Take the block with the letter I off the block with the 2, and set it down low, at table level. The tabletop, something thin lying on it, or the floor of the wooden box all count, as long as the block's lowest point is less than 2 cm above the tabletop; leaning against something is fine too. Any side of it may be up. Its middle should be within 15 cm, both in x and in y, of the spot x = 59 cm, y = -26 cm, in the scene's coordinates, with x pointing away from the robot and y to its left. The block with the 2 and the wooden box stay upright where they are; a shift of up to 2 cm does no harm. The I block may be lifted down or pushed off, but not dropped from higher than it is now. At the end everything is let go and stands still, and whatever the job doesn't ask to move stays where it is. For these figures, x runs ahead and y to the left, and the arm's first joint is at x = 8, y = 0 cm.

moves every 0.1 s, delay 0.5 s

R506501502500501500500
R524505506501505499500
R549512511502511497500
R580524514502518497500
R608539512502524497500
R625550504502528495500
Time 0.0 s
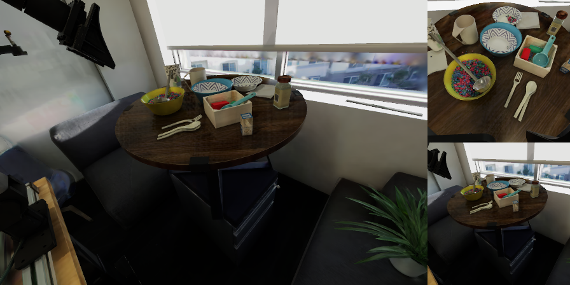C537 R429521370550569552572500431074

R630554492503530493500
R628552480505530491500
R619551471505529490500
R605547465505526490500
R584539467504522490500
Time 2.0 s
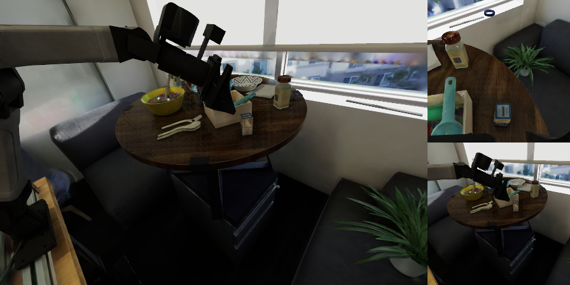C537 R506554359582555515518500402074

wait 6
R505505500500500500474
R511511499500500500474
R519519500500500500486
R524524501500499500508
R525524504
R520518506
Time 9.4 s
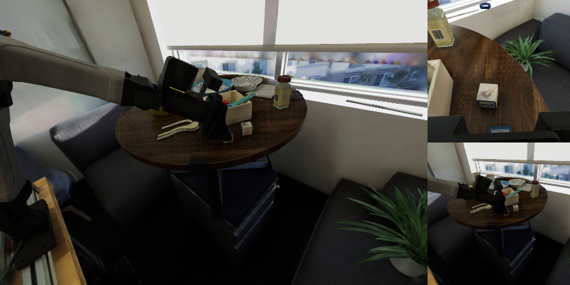C537 R503574353583553515517501402026

R496503498
R497503499
R498503500
R499503500
R500502500
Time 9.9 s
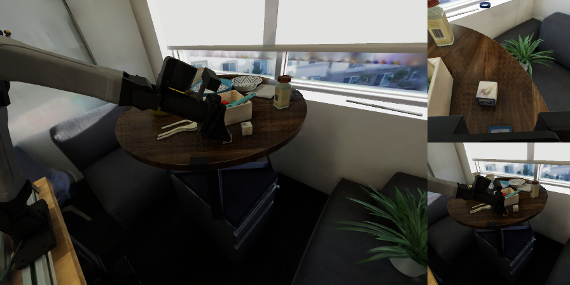C537 R502574353583554515517501402026

R500503500
R500503500
R500502500
R500502500
R500502500
R500502500
R500502500
R500502500
R500502500500500500535
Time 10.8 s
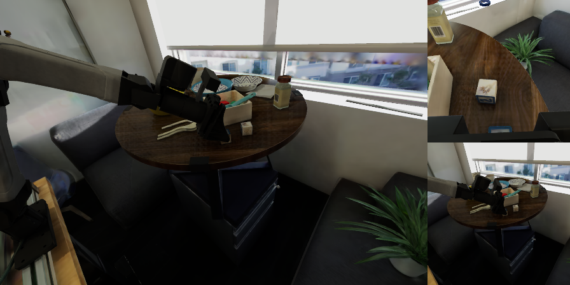C537 R502574353582555515517501402026

R500502500500500500535
R500502500500500500533
R504498503501499498512
R504498505502499498500
R504498505502499498500
R504497504501499498500
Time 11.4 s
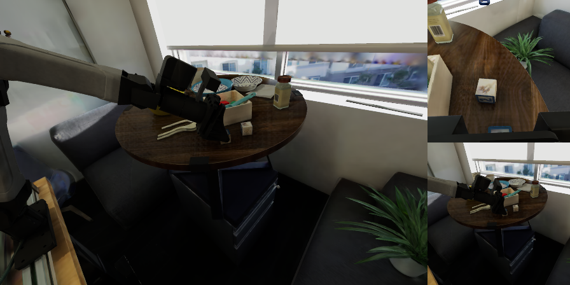C537 R501575352581557513516499401048

R504498504
R504498504
R498490503
R491482502
R480469500
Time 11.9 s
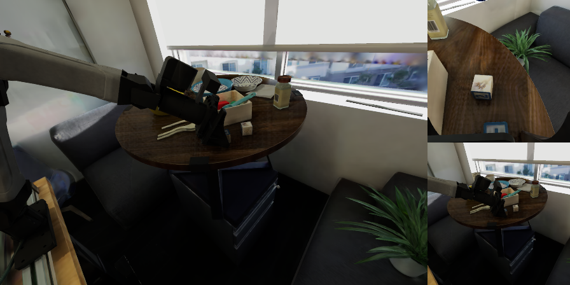C537 R500575351581557513516500401060

R468456497
R462445496501499497500
R465437494502500495500
R478448494503501494500
R487467494502502496500
R492484495
R494491496
R496489497
R497487497501501497500
